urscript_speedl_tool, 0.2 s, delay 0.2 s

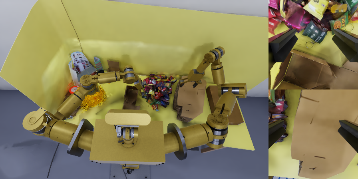R 445 1033 605, -3 100 5, 100 3 -2, 91. L 100 1105 601, 34 94 8, 19 2 -98, 64. Camera 1198, 1 87 49, 100 -1 0

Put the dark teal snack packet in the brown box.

speedl(in_tool([0.000, 0.000, 0.000, 0.00, 0.00, 0.00]), a=5) # right
rq_move(0) # right
speedl(in_tool([-0.028, 0.008, 0.045, -0.01, 0.01, 0.00]), a=5) # left
rq_move(55) # left
